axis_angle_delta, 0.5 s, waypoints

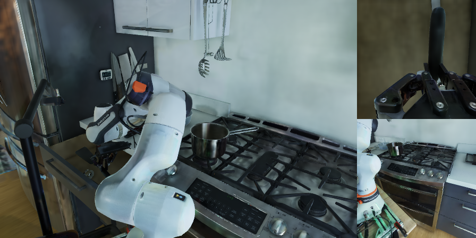R 637 -17 -95, 7 10 -99, -17 98 9, 22. Camera -466 156 645, 80 -44 -41, -48 -88 0

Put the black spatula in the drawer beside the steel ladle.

position: 2.1 -0.2 -5.0; rotation: -0.34 -0.94 0.07 1.9; gripper: 0.0
